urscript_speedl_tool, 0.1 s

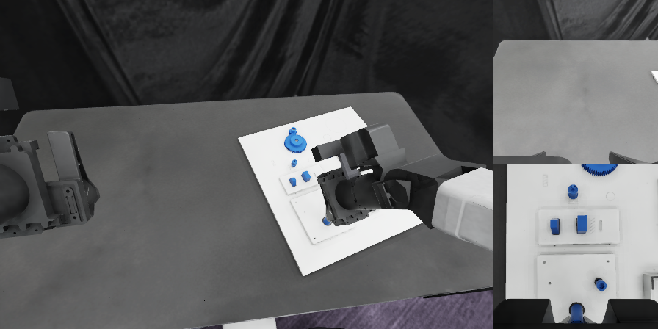R 204 484 185, -13 92 36, 94 0 35, 13. L -233 304 135, -11 68 72, 99 1 15, 74. Camera 536, 3 84 54, 100 -4 0

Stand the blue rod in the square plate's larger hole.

speedl(in_tool([0.000, 0.000, 0.000, 0.00, 0.00, 0.00]), a=5) # right
rq_move(151) # right
speedl(in_tool([0.000, 0.000, 0.000, 0.00, 0.00, 0.00]), a=5) # left
rq_move(1) # left
